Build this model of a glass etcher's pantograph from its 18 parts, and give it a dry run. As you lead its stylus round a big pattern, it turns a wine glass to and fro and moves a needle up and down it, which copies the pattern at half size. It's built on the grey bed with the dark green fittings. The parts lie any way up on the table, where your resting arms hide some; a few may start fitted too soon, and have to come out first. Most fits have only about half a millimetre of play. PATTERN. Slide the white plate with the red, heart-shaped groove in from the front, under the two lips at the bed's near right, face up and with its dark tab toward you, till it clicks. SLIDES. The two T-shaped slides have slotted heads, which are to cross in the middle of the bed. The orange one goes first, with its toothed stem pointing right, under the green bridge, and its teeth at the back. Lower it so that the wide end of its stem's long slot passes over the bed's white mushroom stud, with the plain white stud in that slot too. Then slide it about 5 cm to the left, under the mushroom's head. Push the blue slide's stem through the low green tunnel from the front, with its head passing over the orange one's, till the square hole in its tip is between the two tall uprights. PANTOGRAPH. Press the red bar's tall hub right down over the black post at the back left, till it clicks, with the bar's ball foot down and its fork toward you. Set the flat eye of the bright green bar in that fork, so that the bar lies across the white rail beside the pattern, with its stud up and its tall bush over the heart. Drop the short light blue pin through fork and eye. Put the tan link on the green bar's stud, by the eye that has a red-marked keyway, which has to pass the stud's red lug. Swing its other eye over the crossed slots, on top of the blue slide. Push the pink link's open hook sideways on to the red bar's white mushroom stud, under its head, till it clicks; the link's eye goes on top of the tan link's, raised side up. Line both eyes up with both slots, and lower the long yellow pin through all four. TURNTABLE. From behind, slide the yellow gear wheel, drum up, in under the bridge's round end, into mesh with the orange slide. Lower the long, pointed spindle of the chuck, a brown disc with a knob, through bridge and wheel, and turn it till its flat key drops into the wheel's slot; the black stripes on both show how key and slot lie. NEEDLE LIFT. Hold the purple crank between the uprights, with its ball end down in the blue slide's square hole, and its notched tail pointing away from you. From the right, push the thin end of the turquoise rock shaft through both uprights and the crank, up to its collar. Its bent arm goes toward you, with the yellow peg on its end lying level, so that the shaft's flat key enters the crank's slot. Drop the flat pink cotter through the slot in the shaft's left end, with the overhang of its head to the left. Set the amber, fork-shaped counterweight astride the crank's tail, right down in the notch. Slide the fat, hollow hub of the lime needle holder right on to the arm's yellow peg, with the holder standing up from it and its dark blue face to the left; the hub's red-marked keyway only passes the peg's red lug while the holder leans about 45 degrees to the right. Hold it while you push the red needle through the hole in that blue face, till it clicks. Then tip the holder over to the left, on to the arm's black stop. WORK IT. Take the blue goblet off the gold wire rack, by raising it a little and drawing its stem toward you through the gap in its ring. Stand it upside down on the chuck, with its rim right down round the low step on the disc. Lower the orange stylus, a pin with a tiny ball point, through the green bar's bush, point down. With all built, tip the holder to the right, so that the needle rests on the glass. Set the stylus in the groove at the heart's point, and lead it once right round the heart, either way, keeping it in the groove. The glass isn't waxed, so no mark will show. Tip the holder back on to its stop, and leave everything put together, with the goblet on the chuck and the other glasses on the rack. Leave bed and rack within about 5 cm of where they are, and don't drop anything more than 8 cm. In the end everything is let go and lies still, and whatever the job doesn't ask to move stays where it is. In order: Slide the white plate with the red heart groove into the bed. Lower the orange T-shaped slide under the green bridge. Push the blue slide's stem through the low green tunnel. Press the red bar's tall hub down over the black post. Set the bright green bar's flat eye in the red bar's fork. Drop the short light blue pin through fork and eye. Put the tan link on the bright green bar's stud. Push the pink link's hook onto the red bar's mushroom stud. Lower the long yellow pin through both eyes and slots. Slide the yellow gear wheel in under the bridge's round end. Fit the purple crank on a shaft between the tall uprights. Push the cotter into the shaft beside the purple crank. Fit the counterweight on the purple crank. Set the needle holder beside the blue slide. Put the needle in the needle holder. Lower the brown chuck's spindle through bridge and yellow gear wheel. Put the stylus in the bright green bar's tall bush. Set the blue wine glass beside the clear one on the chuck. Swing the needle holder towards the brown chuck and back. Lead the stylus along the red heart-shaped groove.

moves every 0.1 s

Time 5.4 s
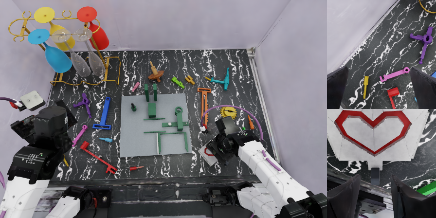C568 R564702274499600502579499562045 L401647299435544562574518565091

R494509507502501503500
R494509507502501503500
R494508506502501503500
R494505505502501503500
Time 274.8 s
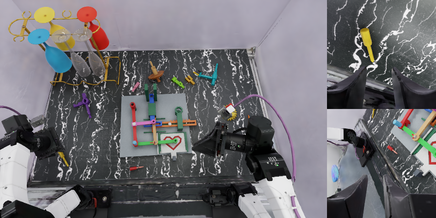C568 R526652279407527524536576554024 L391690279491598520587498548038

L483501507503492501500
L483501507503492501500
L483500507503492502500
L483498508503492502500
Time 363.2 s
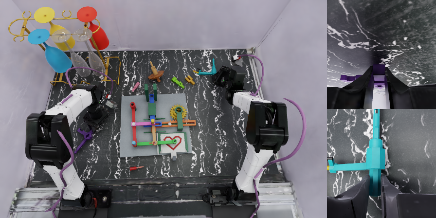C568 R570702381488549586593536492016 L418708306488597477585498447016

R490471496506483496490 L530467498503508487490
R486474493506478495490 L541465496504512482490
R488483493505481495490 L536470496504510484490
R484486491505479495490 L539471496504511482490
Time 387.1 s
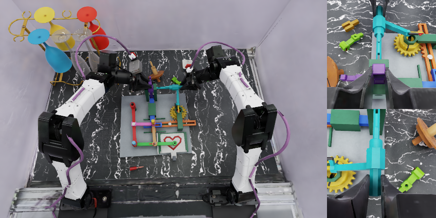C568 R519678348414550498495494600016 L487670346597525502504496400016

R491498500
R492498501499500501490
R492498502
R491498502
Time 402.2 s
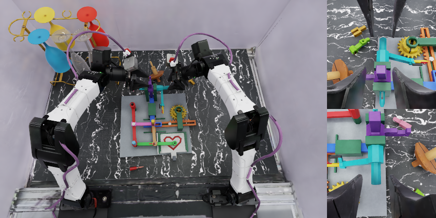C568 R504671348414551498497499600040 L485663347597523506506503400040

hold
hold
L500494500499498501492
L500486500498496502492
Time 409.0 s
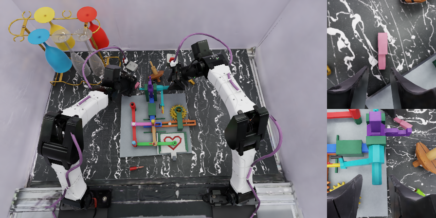C568 R504671347414550498498500600040 L461701361539569561585499447032

L508508507500500500500
L507507507
L506509506499499500500
L504510504
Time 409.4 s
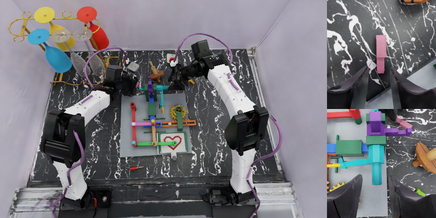C568 R504671347414550498498500600040 L462703361539569561585499447032

L504508504
L504508504499499500500
L504510504498499501500
L504508504
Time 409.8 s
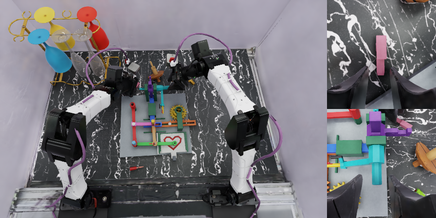C568 R504671347414550498498500600040 L463705362539570560585498447032

L503508503
L502509501
L502508501
L502508501
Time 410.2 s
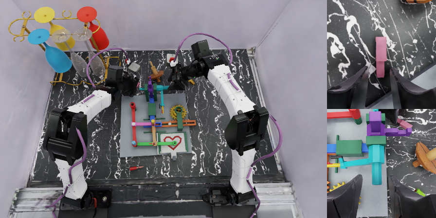C568 R504671347414550498498500600040 L463706362539570560585498447032

L502507501
L502505501
L502504501
L501501502
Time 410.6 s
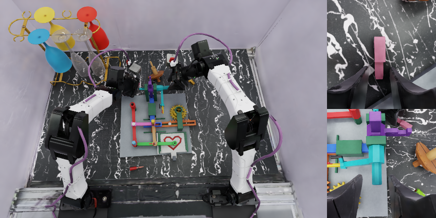C568 R504671347414550498498500600040 L463708362538571559585498447032

hold
hold
hold
L499502498
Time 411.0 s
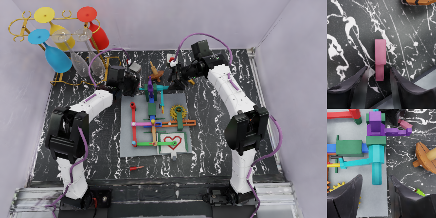C568 R504671347414550498498500600040 L463707363538570560585499448032

L499502498
L499502498
L499502498
L499502498
L499502498
L499502498499500500468
L499501498499500500468
L499501498499500500479
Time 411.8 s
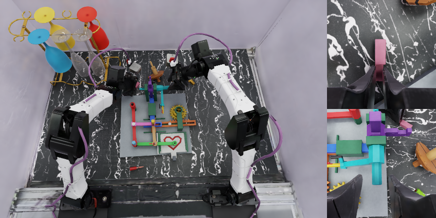C568 R504671347414550498498500600040 L463707363538570560585499448011

L499501498499500500490
L499501498499500500490
L499501498499500500490
L499501499
L500501498
L499501499
L500501499
L500501499
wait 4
R500495499498501501500 L499495499
R500491497496501502500 L499489500
R500480493492503505500 L498478499
R500469489488505507500 L497467499
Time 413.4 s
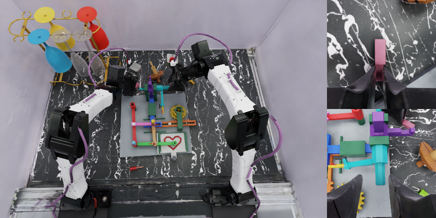C568 R504670346413550496498505600040 L463707362537572558585498448011

R500452481485508510500 L497457499
R501438473483510513500 L496446499
R502430466485510513500 L497441503505501498490
R501428465488509513500 L497439506507501498490
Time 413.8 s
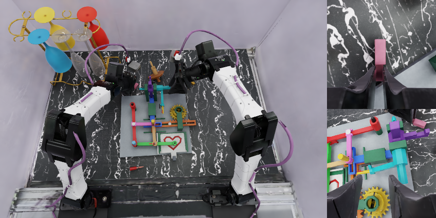C568 R505661338410542495506524597040 L462700359536575555585496448011

R500432467491507512500 L497443506508501497490
R500453479494505509500 L498456505507501498490
R500462478493505508500 L500460502505503494490
R501465475493505508500 L503460502505504491490
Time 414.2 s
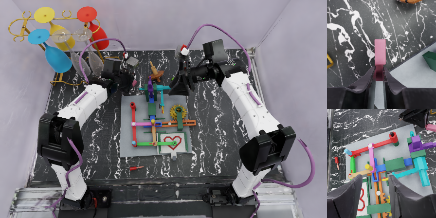C568 R505649330406535496509535593040 L461695359537575554585495448011

R502461468492506508500 L504455501505505488490
R501460477497504507500 L505456504506504489490
R501452470497505509500 L510446498506506484490
R500451461493506510500 L514438491505507479490
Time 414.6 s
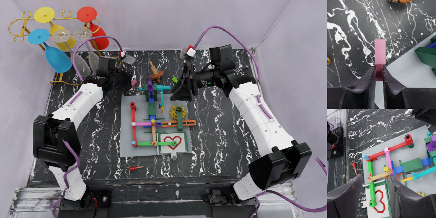C568 R506641321405530498512544589040 L462690357545573551583486446011

R501458452489508510500 L516433483503508476490
R501455453490508511500 L517431477503508476490
R500457461492508512500 L518439473502509478490
R498468470491507511500 L520448466500509480490
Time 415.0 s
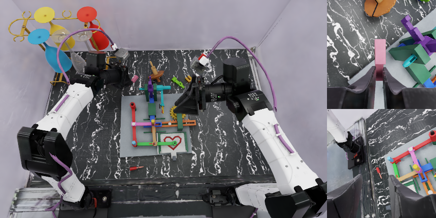C568 R509632306403522503515557581040 L465673352561561550576471442011

R496478477490506510500 L520457461498509481490
R496483481490507510500 L519460458497508482490
R496485488494505508500 L515467469499507485490
R497486491497505507500 L515466468500506486490
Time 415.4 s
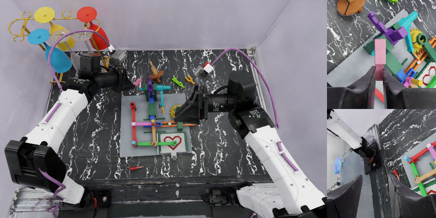C568 R508631299401516505515569571040 L469665343571554544569458440011

R497486495499506507500 L517465466500507486490
R498492494497506507500 L519464461500507485490
R498492496499506505500 L516465471503506487490
R497490500500506505500 L519464469504507487490
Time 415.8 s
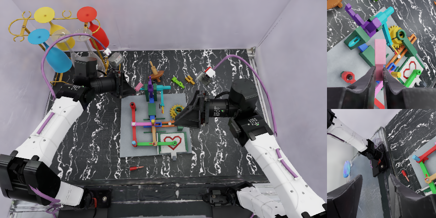C568 R509632296401512506513575565040 L472658334577548541563449441011

R497490502501506505500 L521464467504507486490
R498495502500507505500 L523464461503508485490
R498494503501507504500 L519468469504507487490
R498492504503506504500 L519465469504507487490
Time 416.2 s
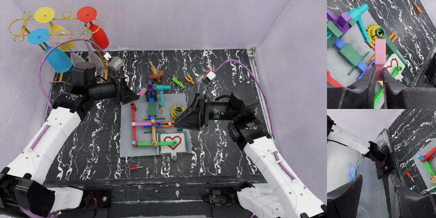C568 R509633295401510507512579560040 L476652325583541537555442440011

R498490504504506504500 L520466468504507486490
R498492503504506504500 L521468461502507485490
R498492504504506503500 L518472468504507487490
R498490505505505503500 L518469467504507486490
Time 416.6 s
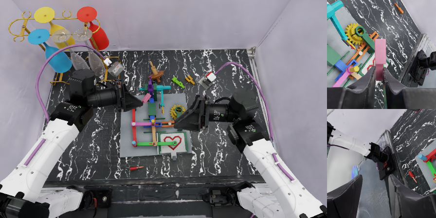C568 R509634294401508508512581558040 L480646316588533534547435440011

R498489506506505502500 L519469467504507484490
R498490506506505502500 L521470459502508483490
R498491505505505501500 L517473467504507486490
R499492504505504501500 L517471467504507483490
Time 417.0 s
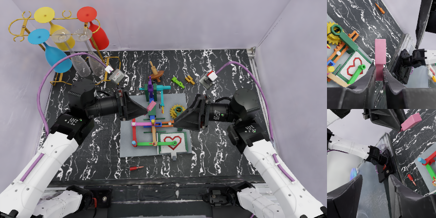C568 R508632295401507511512579560040 L485641306593523529537429440011

R499495503503503501500 L516473467504507481490
R500497503 L516479465502507481490
R500500502 L516479466503508480490
L514478472505508480490
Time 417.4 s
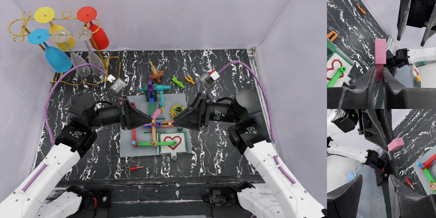C568 R508631295401506513513578562040 L489640297596511525524421443011

R500502500 L511480476505507481490
R500502500 L509484480505507481490
L506484482506506482490
L505487484506506483490
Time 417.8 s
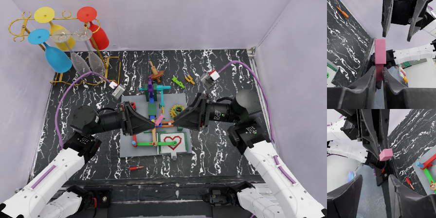C568 R508631295401506513513578562040 L492639293598497521509418444011

L504489488506505487490
L504491489506504488490
L503493488506504488490
L502495488506504490490
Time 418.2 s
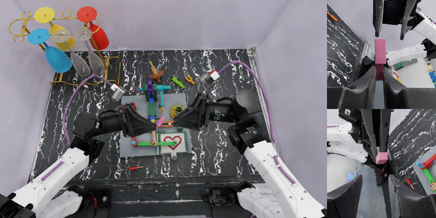C568 R508631295401506513513578562040 L493639291598488518500417444011

L502497489505503490490
L501495490505503491490
L501494490506502492490
L500494492505502494490
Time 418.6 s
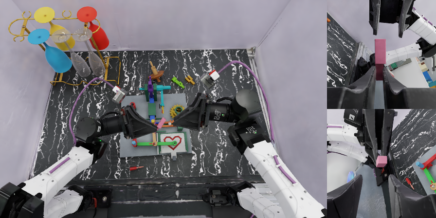C568 R508631295401506513513578562040 L493639290597483516494417445011

L499494493506501495490
L499496493505501497490
L500498494505500498490
L500499495504500498490
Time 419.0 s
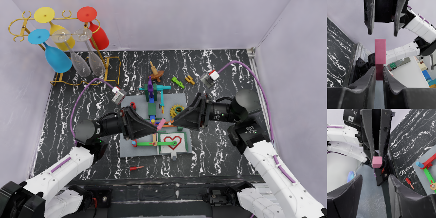C568 R508631296401506513513578562040 L493638289597480514492418443011

L500498497503500498490
L499497499503499499490
hold
hold
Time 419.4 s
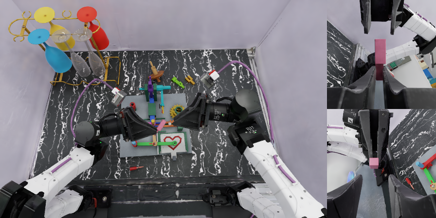C568 R508631295401506513513578561040 L493638288597479513490420441011

hold
R498501499
R496501498
R492501498499499500500
R489501497499498501500
R487501499499498501500
R487499501499498501500
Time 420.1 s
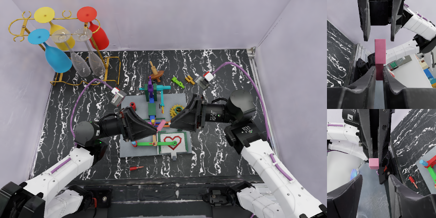C568 R505633294401507509511580559040 L493638288597479513491420441011

R487497502501498501500
R487495503502498501500
R490491503503499501500
R490487503504499502500
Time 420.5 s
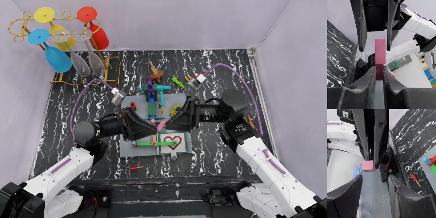C568 R502636294401509506511582556040 L493638288597479514491420441011

R490484504505499502500
R490484504505498502500
R490485504505498502500
R491486504505498502500
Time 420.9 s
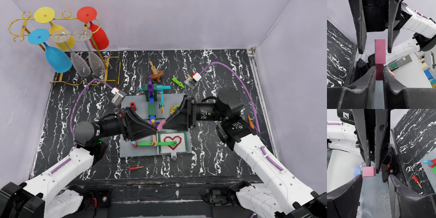C568 R500636294400509504509583556040 L493638288597479514491420441011

R494486503505499502500
R495485503506499502500
R497485503506500502500
R497485503506500502500
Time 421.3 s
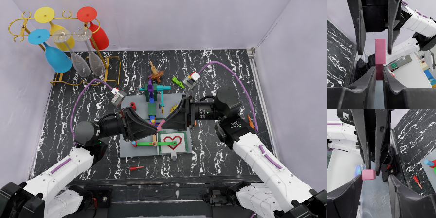C568 R499635294400509503509583556040 L493638288597479514491420441011

R498486502505500502500
R498486502505500502500
R498488502505500502500
R498492501504500502500
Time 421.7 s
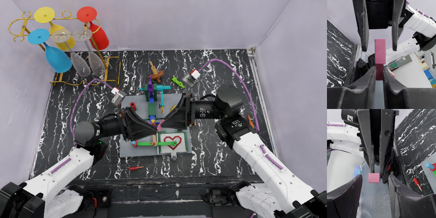C568 R498633294400507503508581558040 L493638288597479514491420441011

R499496501
R500498501
hold
hold
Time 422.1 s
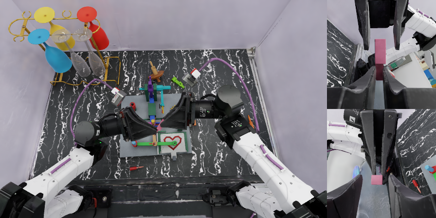C568 R498632294400506503507580560040 L493638288597479514491420441011

hold
hold
hold
R500503501498501499484
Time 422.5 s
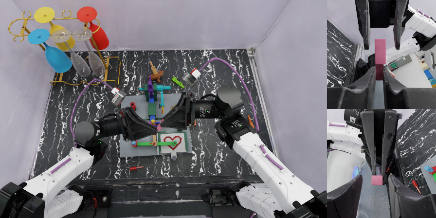C568 R498632295400506503507579560038 L493638288597479514491420441011

R500504501498501499484
R500503501498500499464
R500503501498500499475
R500503500498500499485
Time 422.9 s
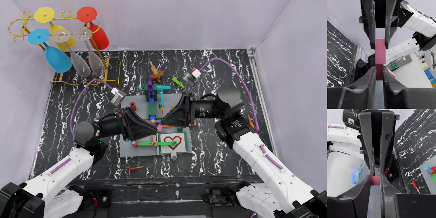C568 R498632295400506505508580560015 L493638288597479514491420441011

R500503499499499499486
R500503499499499499486
R501503499
R500503499
R500503500
R500503500
R500502500
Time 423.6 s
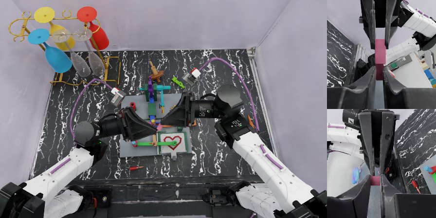C568 R498632295400507504508580560015 L493638288597479514491420441011

R501502500
R501502499
R500502499
R500502499
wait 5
L500500500500500500524
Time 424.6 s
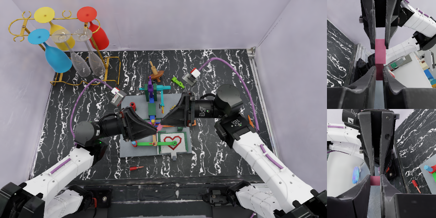C568 R498632295400507504508580559015 L493638288597479514491420441012

L500500500500500499524
L500500500500500499521
hold
hold
